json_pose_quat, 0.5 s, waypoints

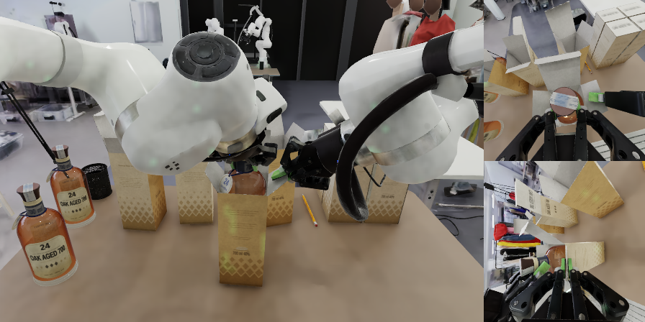R 417 -67 267, 37 71 -60, -3 -64 -77, 3. L 413 8 298, 70 -9 -71, -13 -99 0, 34. Camera -159 -14 580, 90 4 -43, 5 -100 0
{"right": {"position": [0.417, -0.067, 0.267], "rotation": [0.414, -0.891, 0.091, -0.164], "gripper": 0.003}, "left": {"position": [0.413, 0.008, 0.298], "rotation": [0.023, 0.922, -0.062, 0.382], "gripper": 0.034}}

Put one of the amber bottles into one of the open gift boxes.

{"right": {"position": [0.418, -0.067, 0.267], "rotation": [0.413, -0.891, 0.091, -0.165], "gripper": 0.000}, "left": {"position": [0.416, 0.008, 0.244], "rotation": [0.025, 0.920, -0.062, 0.387], "gripper": 0.056}}
